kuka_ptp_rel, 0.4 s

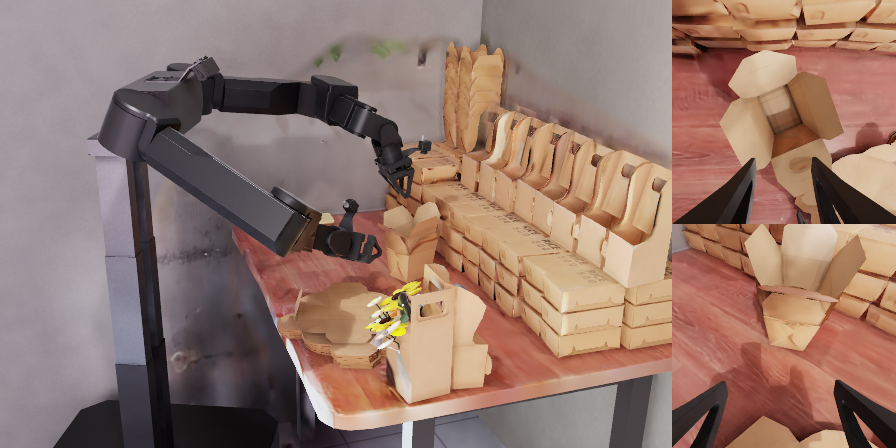R joints -64 21 110 -94 -68 -27 1, 449 72 118, 52 73 -44, 84 -54 9, 83. L joints 81 -30 -86 91 107 84 -47, 536 186 234, 30 10 -95, 39 -92 3, 42. Camera 563 -1705 835, -10 93 -34, 99 10 0

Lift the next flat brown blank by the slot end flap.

R: PTP_REL {A1 -7.95, A2 5.11, A3 4.10, A4 -7.72, A5 -0.35, A6 4.89, A7 9.61}
R: GRIP(73.2)
L: PTP_REL {A1 -3.21, A2 -2.38, A3 -0.05, A4 10.10, A5 -5.34, A6 0.35, A7 7.68}
L: GRIP(43.8)
